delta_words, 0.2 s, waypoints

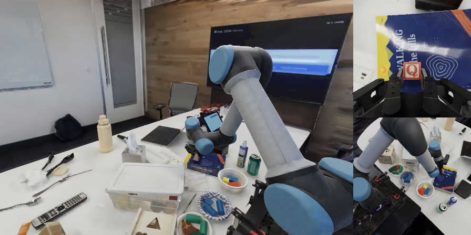R 142 578 913, 18 91 37, 90 0 -45, 28. Camera 662, 1 34 94, 100 -3 0

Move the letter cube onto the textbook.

R left 2 down 3 near 1 tipaway 0 open 14
